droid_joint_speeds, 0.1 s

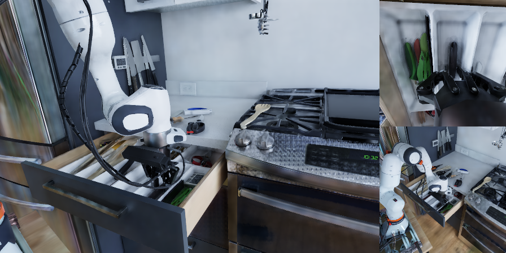R joints 20 23 -11 -142 29 165 -34, 450 46 -132, -1 5 -100, -25 97 5, 36. Camera 39 -502 318, 68 65 -33, 68 -73 -6

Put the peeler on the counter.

[-0.01, 0.05, 0.01, 0.04, 0.01, 0.01, 0.01, 0.63]
